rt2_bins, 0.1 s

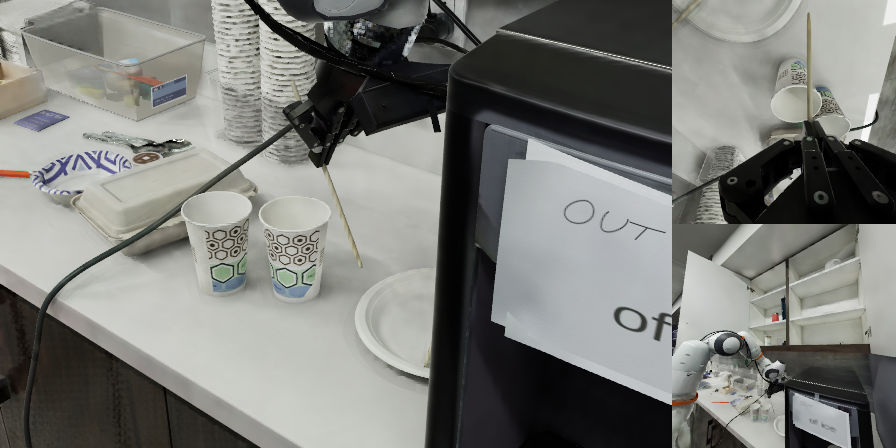R 594 50 218, 9 43 -90, -97 23 1, 5. Camera -67 -542 636, 66 57 -50, 65 -76 0

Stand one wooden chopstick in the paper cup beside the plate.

0 129 144 140 146 124 127 255
